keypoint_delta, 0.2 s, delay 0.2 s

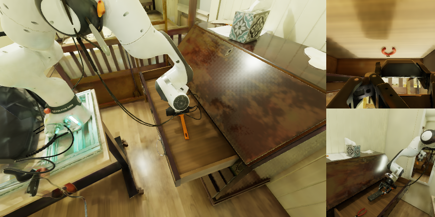R 4 564 679, -13 54 83, -99 3 -17, 56. Camera 667, -5 72 69, 100 8 0

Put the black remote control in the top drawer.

R508562490460499495538494510
